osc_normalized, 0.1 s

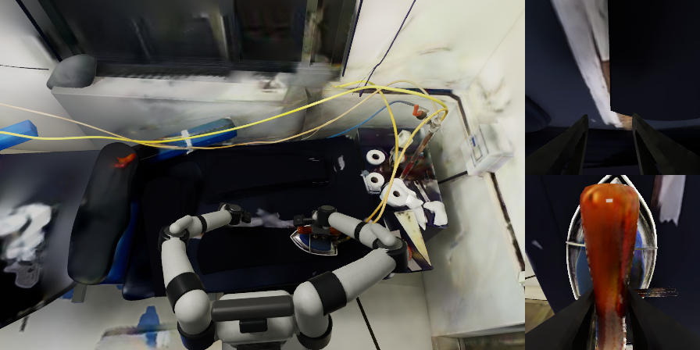R 356 -267 122, -7 0 -100, 99 -12 -6, 32. L 454 145 65, 4 33 -94, -99 11 -1, 44. Camera -97 -33 1386, 51 -1 -86, -7 -100 -2

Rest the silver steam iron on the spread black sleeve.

[-0.012, 0.067, -0.002, -0.003, 0.000, 0.039, 1.00, 0.000, 0.000, 0.000, 0.000, 0.000, 0.000, 0.02]
